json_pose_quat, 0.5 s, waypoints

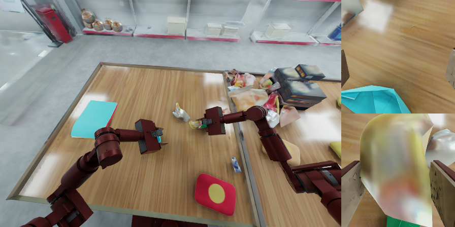R 578 -181 126, 22 61 -76, 96 3 29, 44. L 485 32 180, 26 -61 -75, -95 -29 -9, 70. Base. Head 0 58. Camera 272 1 744, 53 -2 -85, -2 -100 1
{"right": {"position": [0.578, -0.181, 0.126], "rotation": [0.127, -0.619, -0.706, -0.319], "gripper": 0.044}, "left": {"position": [0.485, 0.032, 0.180], "rotation": [0.173, 0.741, -0.572, 0.306], "gripper": 0.070}, "base": [0.000, 0.000, 0.000], "head": [0.000, 1.013]}

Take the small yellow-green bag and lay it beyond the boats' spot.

{"right": {"position": [0.497, -0.115, 0.098], "rotation": [0.204, -0.587, -0.728, -0.290], "gripper": 0.042}, "left": {"position": [0.485, 0.023, 0.178], "rotation": [0.174, 0.731, -0.584, 0.306], "gripper": 0.068}, "base": [0.000, 0.000, 0.001], "head": [0.000, 1.012]}
